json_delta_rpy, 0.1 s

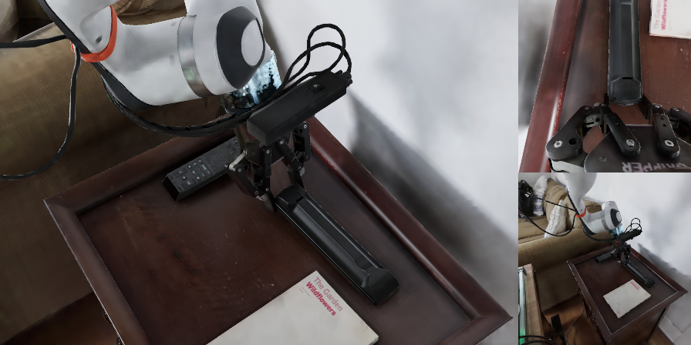R 607 91 18, 7 -43 -90, -99 -16 0, 50. Camera 274 -375 784, 33 53 -78, 85 -53 0

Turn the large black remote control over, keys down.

{"arm": {"position": {"x": -0.1, "y": 0.0, "z": 2.0}, "grip": 1.00}}
